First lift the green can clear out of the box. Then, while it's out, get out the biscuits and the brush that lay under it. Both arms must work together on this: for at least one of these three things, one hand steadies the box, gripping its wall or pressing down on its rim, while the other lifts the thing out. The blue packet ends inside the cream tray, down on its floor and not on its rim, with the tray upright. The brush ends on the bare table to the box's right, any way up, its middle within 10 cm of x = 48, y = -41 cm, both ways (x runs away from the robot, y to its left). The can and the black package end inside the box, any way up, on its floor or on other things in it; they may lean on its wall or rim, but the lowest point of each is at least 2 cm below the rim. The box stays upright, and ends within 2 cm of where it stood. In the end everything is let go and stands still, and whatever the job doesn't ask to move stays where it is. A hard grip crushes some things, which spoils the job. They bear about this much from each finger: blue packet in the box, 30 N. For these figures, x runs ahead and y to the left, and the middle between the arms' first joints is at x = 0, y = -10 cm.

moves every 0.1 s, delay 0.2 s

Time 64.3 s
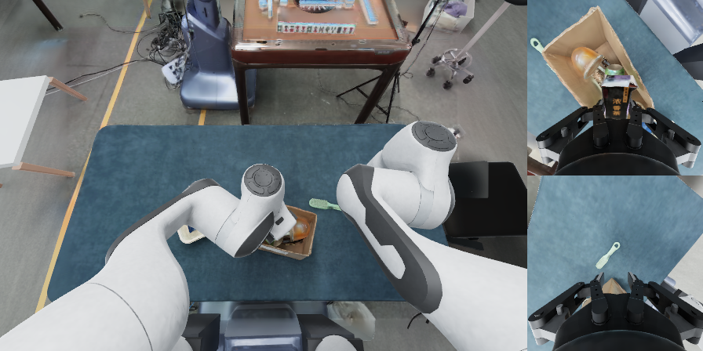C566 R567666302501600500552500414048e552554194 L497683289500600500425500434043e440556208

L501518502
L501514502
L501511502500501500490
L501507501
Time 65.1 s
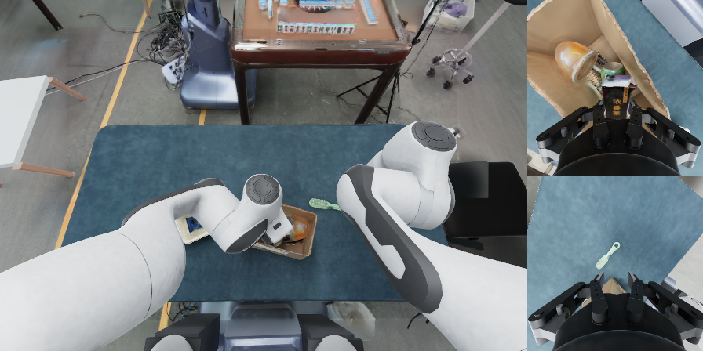C566 R567666302501600500552500414048e552554194 L497695289499600500422500437043e434560221

L501507501
L501504500
L501502500
L501502499500500500514
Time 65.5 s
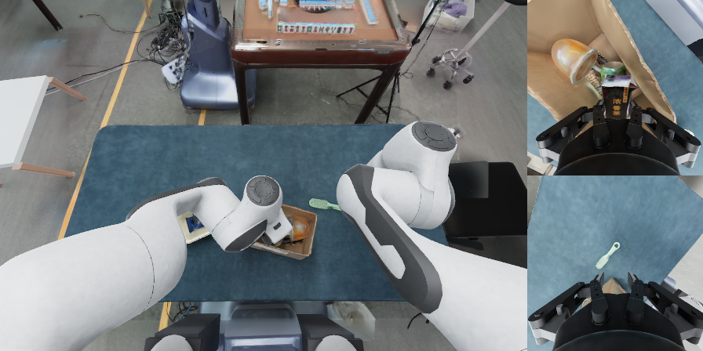C566 R567666302501600500552500414048e552554194 L497697289500600501422500437043e434561224

L501503499500500500511
L501502499500500500511
L501502500500500500505
hold
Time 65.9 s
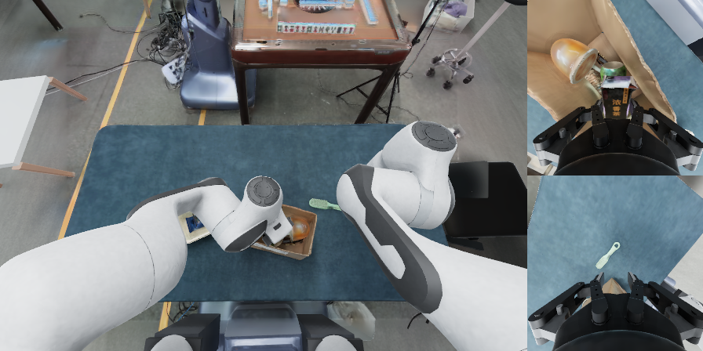C566 R567666302501600500552500414048e552554194 L497698289499600500422500437052e434561224

hold
hold
hold
hold
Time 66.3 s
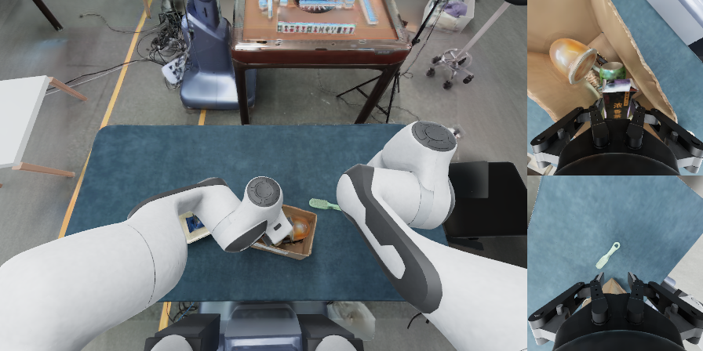C566 R567666302501600500552500414048e552554194 L498698289499600501422500437054e434561224

hold
L500491500
L500483500
L499475499
L498474498
L499469498
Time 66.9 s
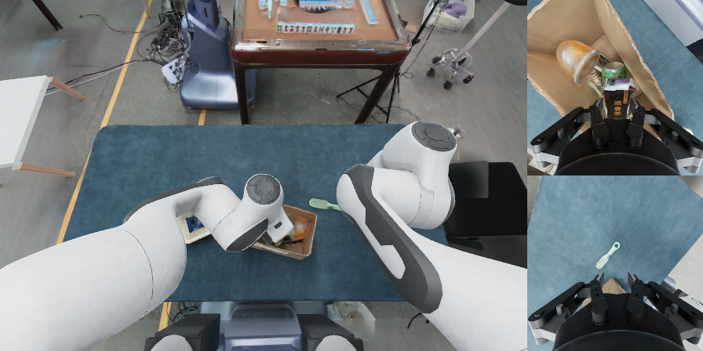C566 R567666302501600500552500414048e552554194 L498692290499600501422500437054e435559219

L498462499
L499454498
L500451497
L500461497
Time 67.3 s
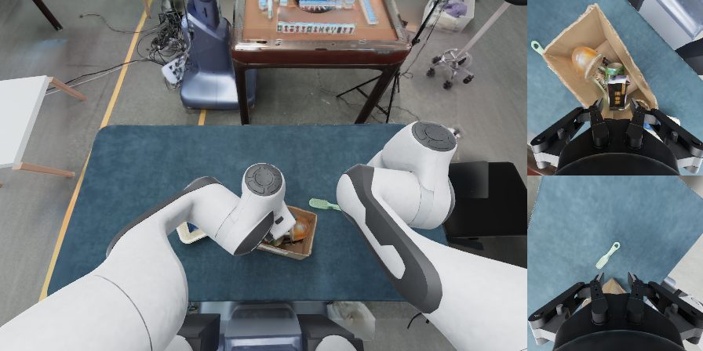C566 R567666302501600500552500414048e552554194 L498680290499600501422500437054e440556206

L498471498
L498489498
L499497499
L500502498
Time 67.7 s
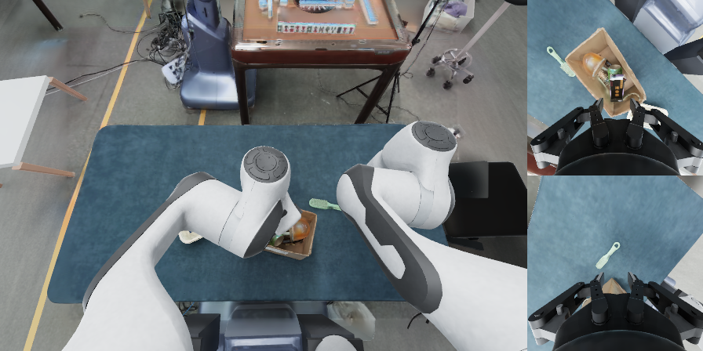C566 R567666302501600500552500414048e552554194 L498665290499600501422500437054e446555193

L500502499
hold
hold
hold
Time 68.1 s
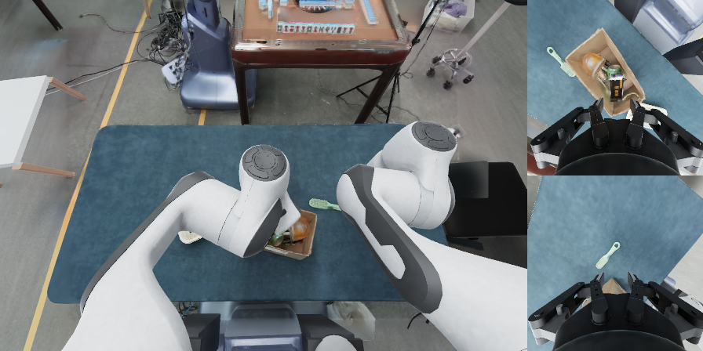C566 R567666302501600500552500414048e552554194 L498665289499600501422500437054e446555192

hold
hold
hold
hold
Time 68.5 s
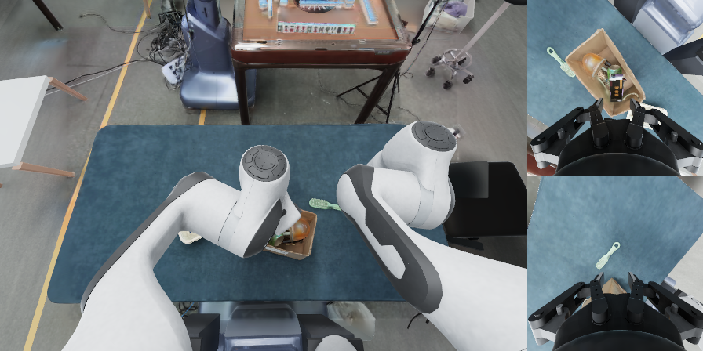C566 R567666302501600500552500414048e552554194 L498665289499600501422500437054e446555192

hold
hold
hold
hold
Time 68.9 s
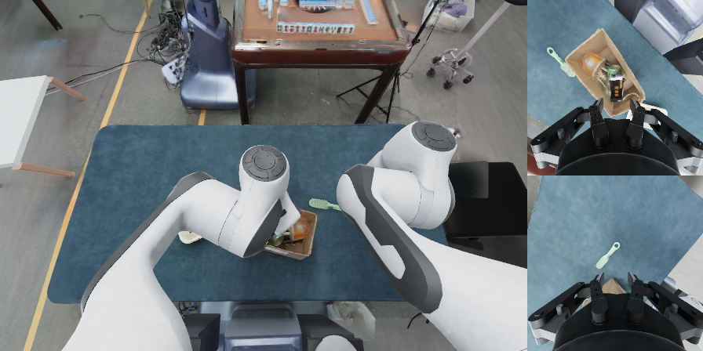C566 R567666302501600500552500414048e552554194 L498665289499600501422500437054e446555192

done
